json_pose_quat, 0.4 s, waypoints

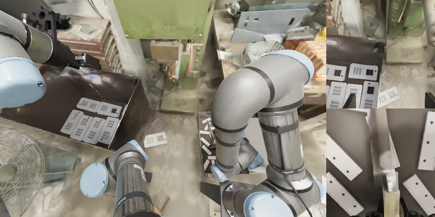R 253 -263 -165, -10 -1 -100, 20 -98 -1, 23. L 373 352 430, 49 0 -87, 0 -100 0, 88. Camera 64 -9 760, 44 15 -88, 15 -98 -9
{"right": {"position": [0.253, -0.263, -0.165], "rotation": [0.001, 0.994, 0.098, -0.050], "gripper": 0.023}, "left": {"position": [0.373, 0.352, 0.430], "rotation": [0.001, 0.967, 0.002, 0.254], "gripper": 0.088}}

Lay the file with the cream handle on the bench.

{"right": {"position": [0.253, -0.263, -0.148], "rotation": [0.002, 0.994, 0.098, -0.050], "gripper": 0.000}}
